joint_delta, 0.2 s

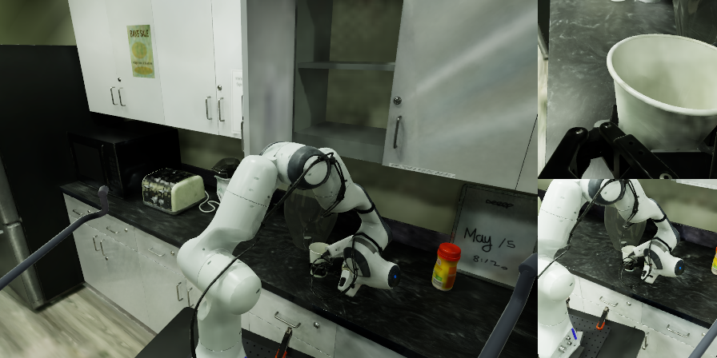R joints -20 31 -18 -126 78 100 23, 501 -108 83, 44 81 -38, 88 -48 -1, 74. Camera -542 -394 841, 84 40 -36, 43 -90 0

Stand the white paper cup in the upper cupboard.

R499501499503499495500501
